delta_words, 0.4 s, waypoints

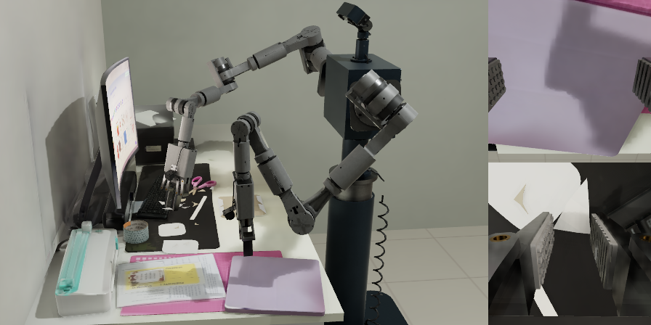R -238 788 1749, -20 96 -22, -81 -4 59, 27. L 5 728 1348, 4 100 1, -12 0 99, 81. Camera 851, 0 34 94, 100 0 0

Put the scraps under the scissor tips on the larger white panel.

R right 53 down 23 near 132 tipnear 3 ccw 10 tipleft 4 close 1
